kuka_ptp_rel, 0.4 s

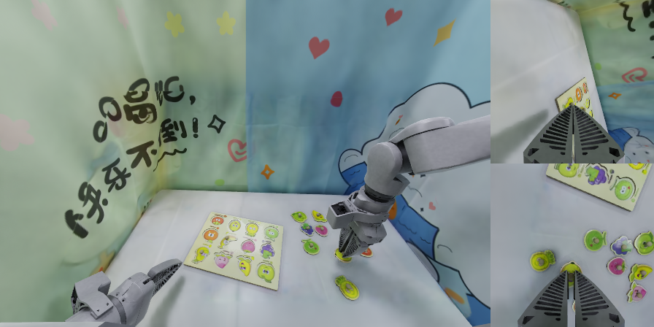R joints 70 -66 -163 -140 32 -48 41, 194 -278 62, 2 0 -100, 99 11 2, 11. L joints 135 -3 -34 -147 -102 47 14, 156 220 69, 80 -34 -50, 38 -35 85, 0. Base. Camera -119 25 584, 84 0 -54, 0 -100 0

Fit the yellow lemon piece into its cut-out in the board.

R: PTP_REL {A1 -8.76, A2 8.26, A3 11.37, A4 1.73, A5 -1.03, A6 4.43, A7 2.60}
R: GRIP(6.2)
